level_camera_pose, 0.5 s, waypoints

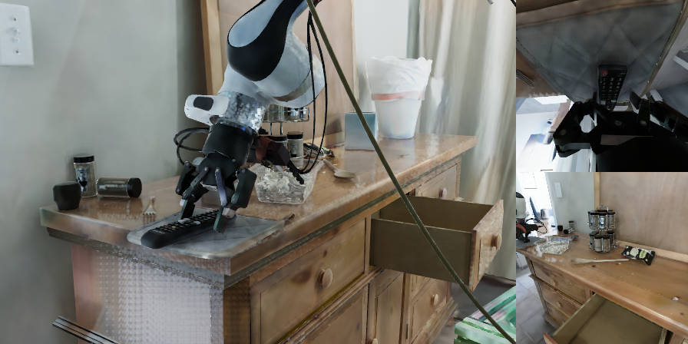R -92 231 764, -29 87 -39, 78 -2 -63, 75. Camera 547, 0 19 98, 100 0 0
R477558441471587461578498437075

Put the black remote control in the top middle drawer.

R473559441468587462577500436035
